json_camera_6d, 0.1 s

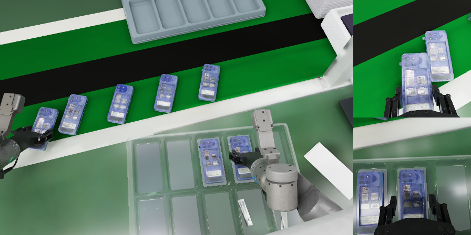R 190 96 870, -6 -15 99, 99 -9 4, 59. L -386 37 894, 10 -27 96, 99 14 -7, 55. Camera 886, 0 -41 -91
{"right": {"position": [0.190, 0.096, 0.870], "rotation": [-0.084, -0.984, -0.158, 0.995, -0.092, 0.045], "gripper": 0.059}, "left": {"position": [-0.386, 0.037, 0.894], "rotation": [0.116, -0.953, -0.281, 0.988, 0.140, -0.068], "gripper": 0.055}}

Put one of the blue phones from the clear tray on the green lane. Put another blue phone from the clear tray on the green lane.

{"right": {"position": [0.190, 0.096, 0.870], "rotation": [-0.087, -0.983, -0.160, 0.994, -0.095, 0.044], "gripper": 0.058}, "left": {"position": [-0.441, 0.022, 0.903], "rotation": [0.124, -0.951, -0.284, 0.987, 0.148, -0.067], "gripper": 0.044}}
